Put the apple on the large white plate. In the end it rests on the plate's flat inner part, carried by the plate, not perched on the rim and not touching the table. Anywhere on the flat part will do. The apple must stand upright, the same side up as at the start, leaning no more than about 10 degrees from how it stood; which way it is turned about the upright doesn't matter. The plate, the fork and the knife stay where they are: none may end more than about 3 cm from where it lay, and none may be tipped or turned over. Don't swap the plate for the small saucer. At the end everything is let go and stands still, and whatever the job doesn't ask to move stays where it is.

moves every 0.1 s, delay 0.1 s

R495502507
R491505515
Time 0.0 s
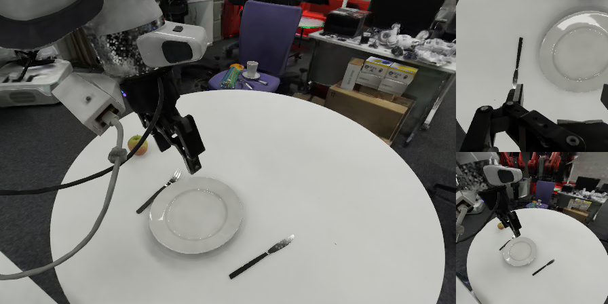C540 R481573329520598501432513572087e379469261

R479511535500500502500
R469517552
R461522567500501504500
R459524574500502504500
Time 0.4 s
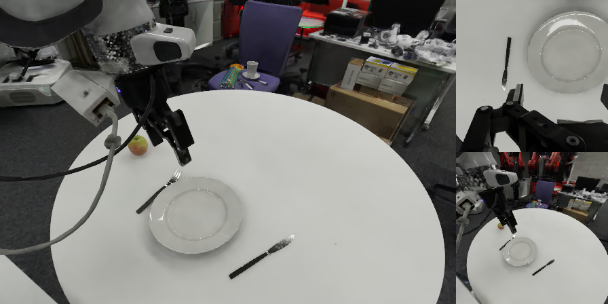C540 R475576338518598500431513571087e381469263

R460525577501502504500
R463525579501502504500
R464526579501503504500
R464527579500503504500
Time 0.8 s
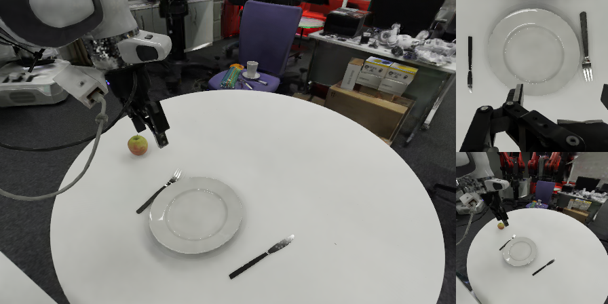C540 R460583359515599500430510571087e386468273

R464529580500503504500
R464530581501502505500
R463531582501502505500
R464532582501503505500
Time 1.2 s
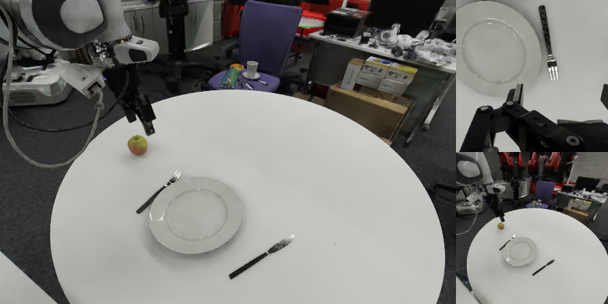C540 R447591380511599499430508571087e392470287

R463534582501503505500
R463536582500503505500
R464540581500503505500
R465543580500502505500
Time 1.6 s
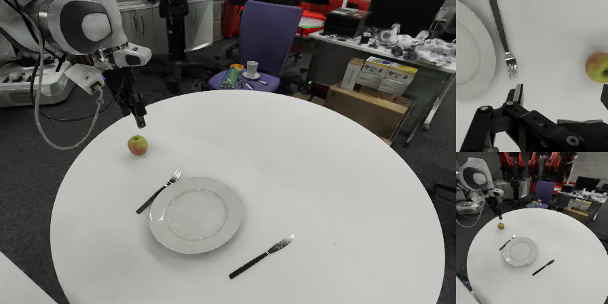C540 R434601401507600500430505571087e398477303

R469546574500502504500
R472547568500502504500
R480545555500502503500
R487542544
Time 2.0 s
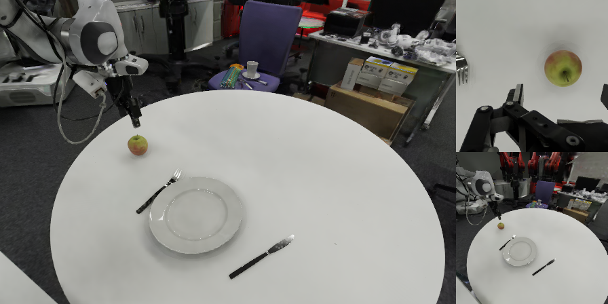C540 R423613418502600499429502571087e402486318

R495532531
R500523522
R504512516
R505504512
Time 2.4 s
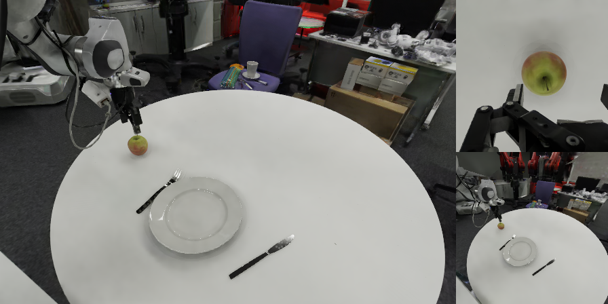C540 R419625427499600498430500571087e404496328

R505499510
R504497508
R504497507
R503499505
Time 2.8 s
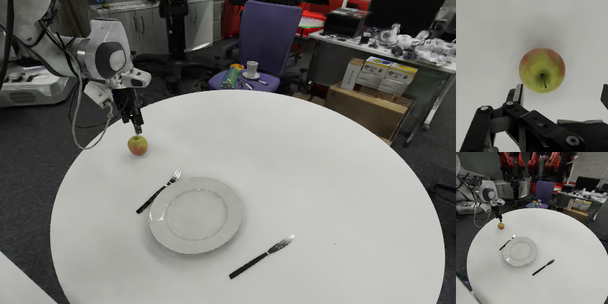C540 R419626428499600499430500572087e404497329

R502500503
R501501502
hold
hold
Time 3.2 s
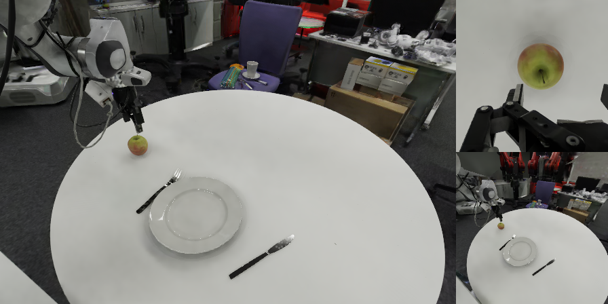C540 R420625429501600500431501572087e404498330

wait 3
R503502492
R505505485
R505520483
R504534481
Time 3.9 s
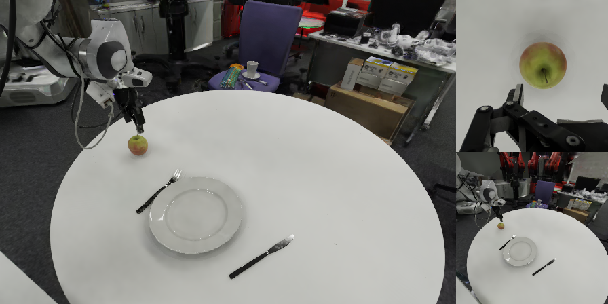C540 R421626429501600500431501572087e404498330

R502542484
R500544489
R499535493
R499524496
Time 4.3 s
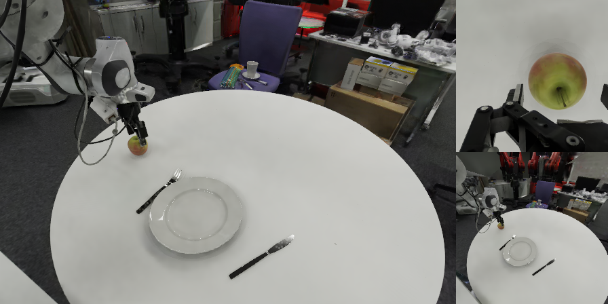C540 R422638425501600499431501572087e406501332

R499511498
R500503499
hold
R501498500
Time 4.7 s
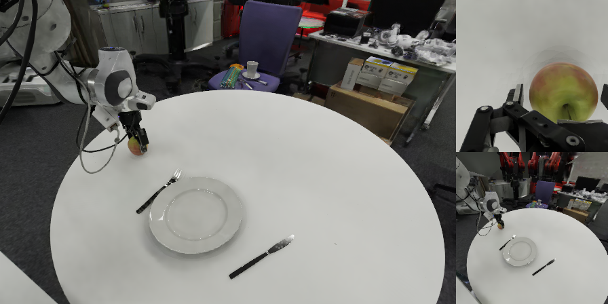C540 R422643424501600499431501572087e407504334

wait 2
R500498499500500501460
R500499499500500501460
R500499499500500501460
R500499499500500501460
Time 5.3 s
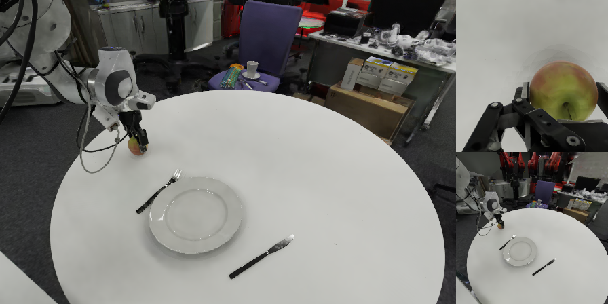C540 R422643425501600499431501572071e407504334

R500499498500500501460
R500499498500500501460
R500499498500500501460
R499499498
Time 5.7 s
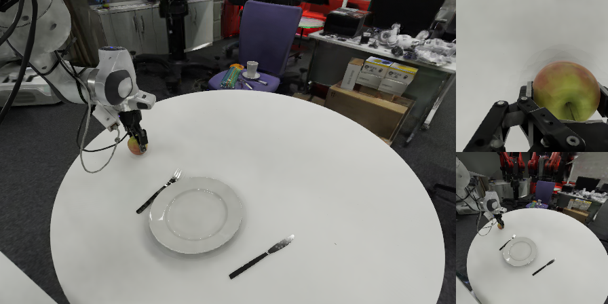C540 R422643425501600500431501572066e407504334

R499499498
R498499498
R497499499
R497499499
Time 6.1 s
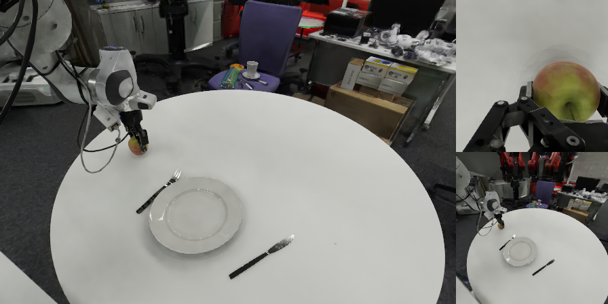C540 R422643425501600500431501572066e407504334

R497499499
R498500498
R499500498
hold
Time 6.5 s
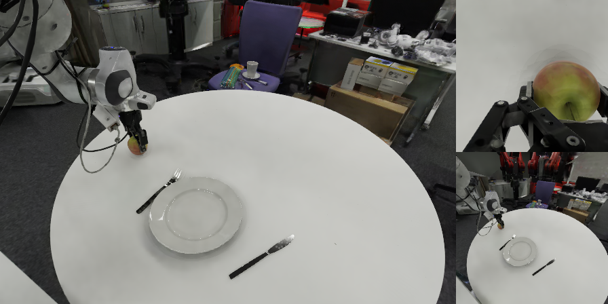C540 R422643425500600500431500572066e407504334

hold
hold
R501493498
R502486497
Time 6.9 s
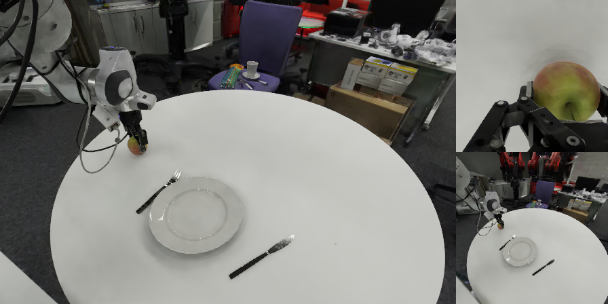C540 R422643424500600500431500572066e407504334

R512472486
R521460475
R536456457
R546456442
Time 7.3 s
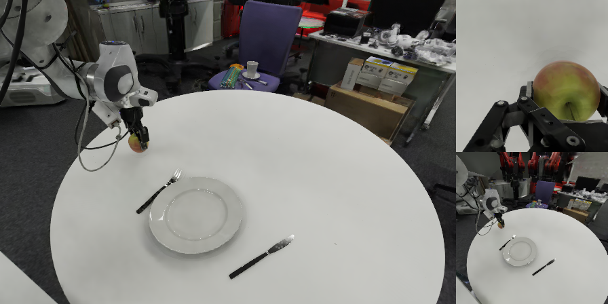C540 R425637422500600501431499572066e408499330

R553462431
R554469425
R553476425
R553481427
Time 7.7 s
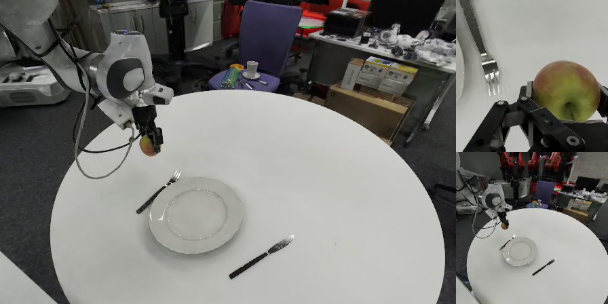C540 R443627403500600500431500572066e411489317

R553486430
R556490432
R557496434
R557500436
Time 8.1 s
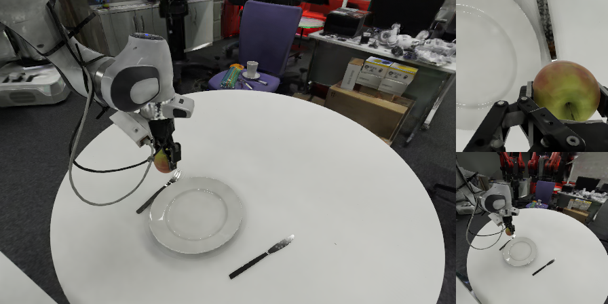C540 R458624383499600498431500572066e413483307

R552508443
R548515449
R537526465
R528535478
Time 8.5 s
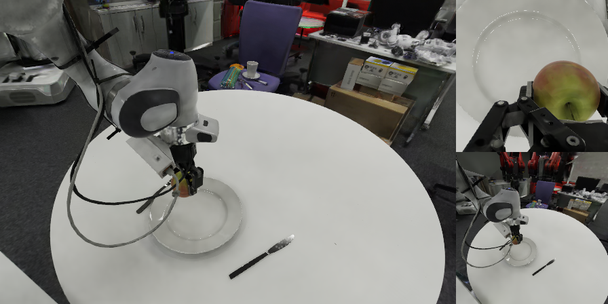C540 R475626360499600499431500572066e417482300

R518539492
R512541501
R510533506
R511524508
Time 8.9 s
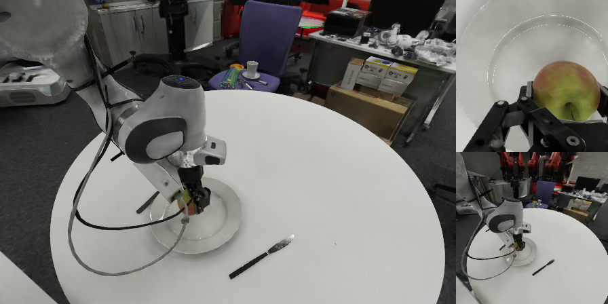C540 R478634355498600499431500572066e422485301

R513514508
R514507509
R515504509
R514504508
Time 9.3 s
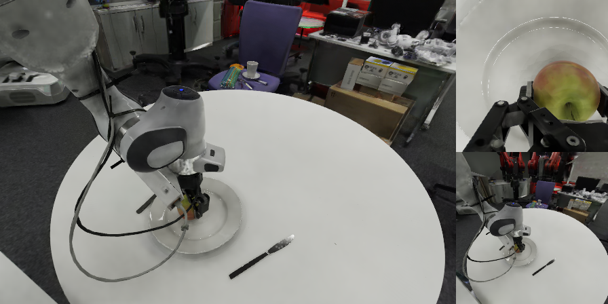C540 R477639354498600499431499572066e424487303

R514505508
R513505508
R511505507
R508504505
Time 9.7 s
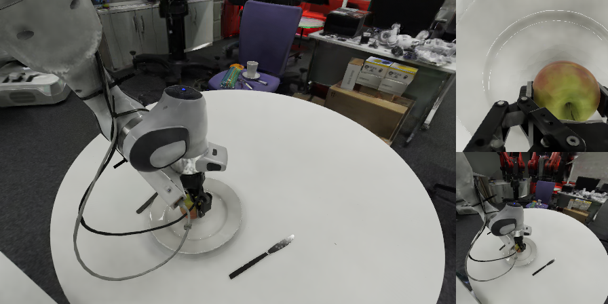C540 R479639355499600500431499573066e425488303

R504504503
R501504501
R499504499
R498504498
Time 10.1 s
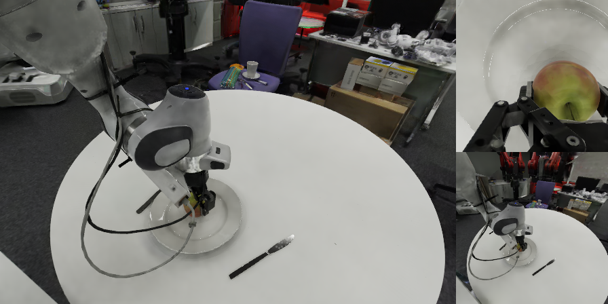C540 R481639357500600500431500572066e426489304

R498504498
R498504498
R498504498499500500522
R498504498499500500522
R498504498499500500522
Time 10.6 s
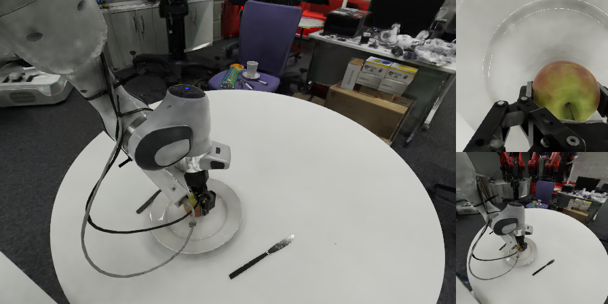C540 R481640357500600500431500572069e426489304

R499502499499500500515
R500498500500500499505
R500495500
R500495500
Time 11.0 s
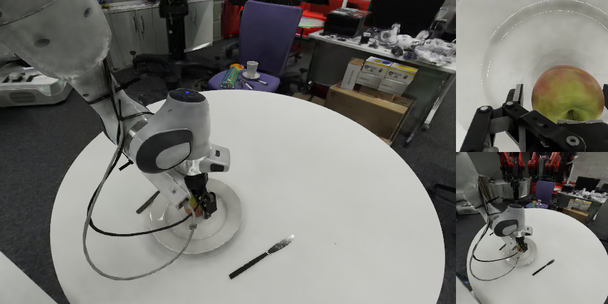C540 R481642357500600499430500571088e426490305

R499495499
R498495499
R498495499
R498496499
R498497498
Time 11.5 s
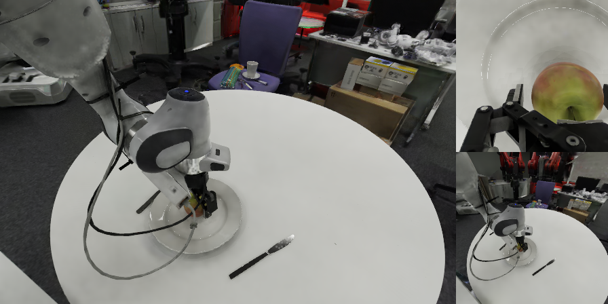C540 R482641357500600500430500572088e426489305

R498491498
R499485498
R498469498
R497456497
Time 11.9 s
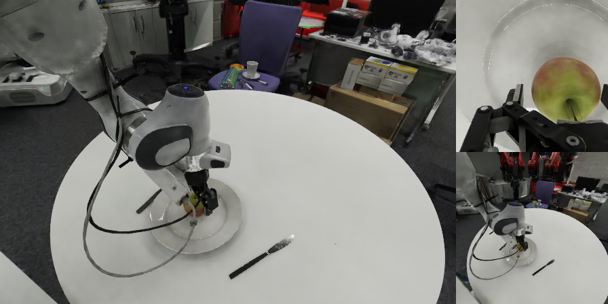C540 R482639358502600501431501572088e425488304

R495443496
R493434496
R491443496
R489455496499500503500
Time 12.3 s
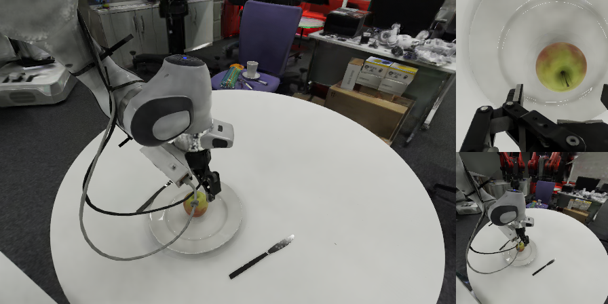C540 R484623358503600500431502572088e418482299

R489476496500500504500
R489491497500501504500
R490500499500500504500
R491503500500500504500
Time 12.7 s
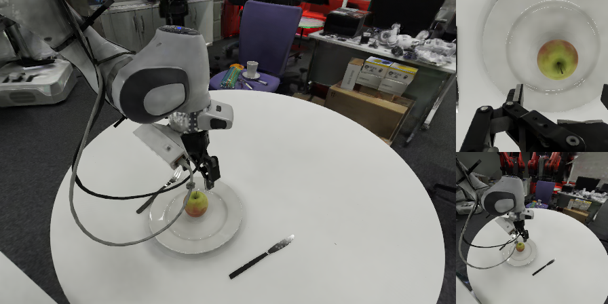C540 R484614357504600499431503572088e412477294

R492503501500500504500
R493502501500500504500
R495502501501500503500
R498501501
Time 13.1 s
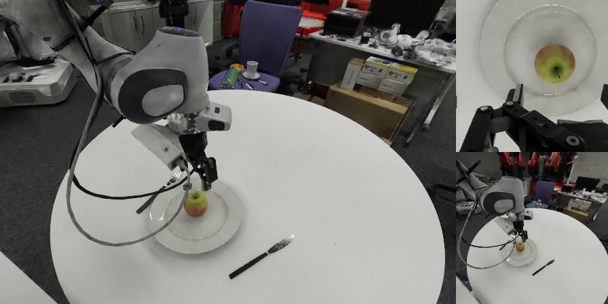C540 R482614357502600499431502573088e412477294

hold
hold
hold
hold
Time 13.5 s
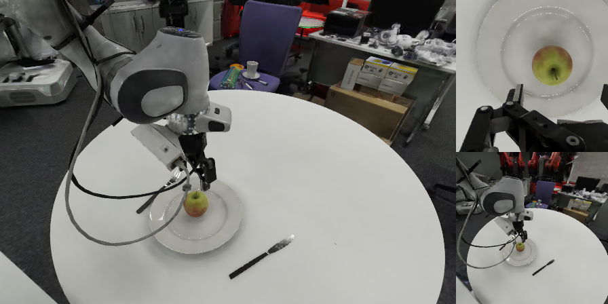C540 R481614357500600500431500573088e412477294

hold
hold
hold
hold
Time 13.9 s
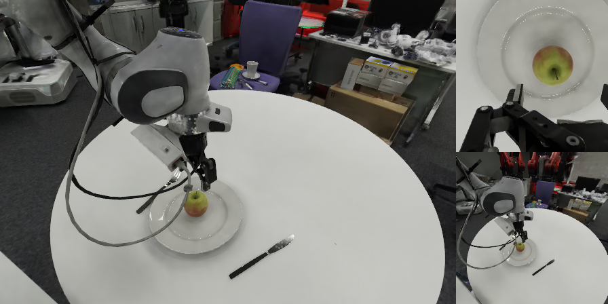C540 R481614357500600500431500572088e413477294

hold
hold
hold
hold
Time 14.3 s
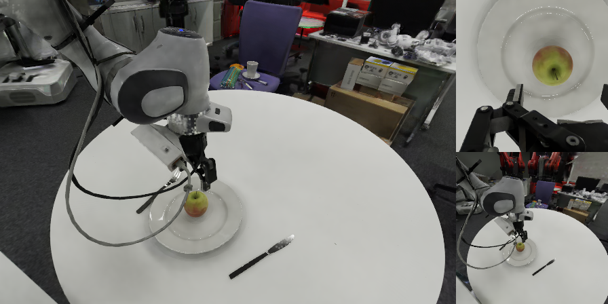C540 R481614357500600500431500572088e413477294

hold
hold
hold
hold
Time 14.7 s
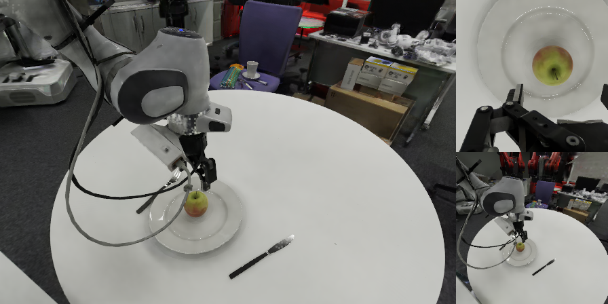C540 R481614357500600500431500572088e413477294

hold
hold
hold
hold
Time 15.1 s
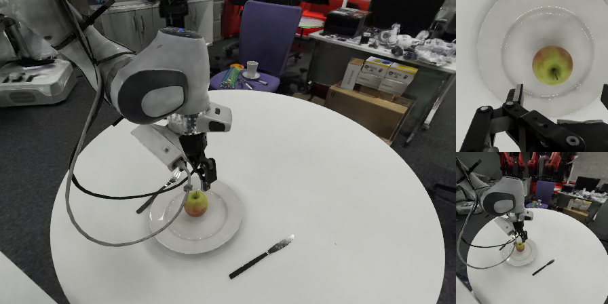C540 R481614357500600500431500572088e413477294

done
